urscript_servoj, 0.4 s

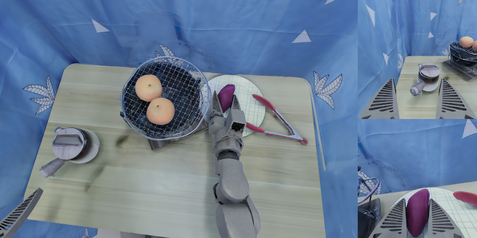R joints -65 1 -10 -86 9 -3 -10, 591 -162 47, 92 0 -40, -6 -99 -14, 62. L joints 130 -4 -27 -129 -20 -12 -24, 230 381 185, 90 0 -44, 0 -100 0, 118. Base. Camera 301 -57 679, 29 8 -95, 10 -99 -5
servoj([-1.1396, 0.0093, -0.1668, -1.5078, 0.1646, -0.0473, -0.1797]) # right
rq_move(124) # right
servoj([2.2615, -0.0638, -0.4742, -2.2515, -0.3484, -0.2039, -0.4139]) # left
rq_move(4) # left
set_base([0.000, 0.000, 0.0000])

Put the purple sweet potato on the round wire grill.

servoj([-1.1801, -0.0169, -0.1456, -1.5838, 0.1805, -0.0844, -0.1648]) # right
rq_move(202) # right
rq_move(0) # left
set_base([0.000, 0.000, -0.0001])
